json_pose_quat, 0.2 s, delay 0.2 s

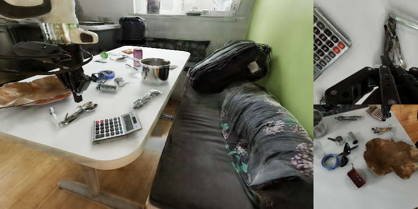R 440 -28 77, -1 -1 -100, -27 96 0, 3. Camera 266 -499 319, 67 54 -50, 65 -76 4
{"arm": {"position": [0.440, -0.028, 0.077], "rotation": [0.007, 0.135, -0.991, 0.003], "gripper": 0.003}}

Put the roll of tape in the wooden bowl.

{"arm": {"position": [0.528, 0.050, 0.102], "rotation": [0.003, 0.132, -0.991, -0.001], "gripper": 0.016}}
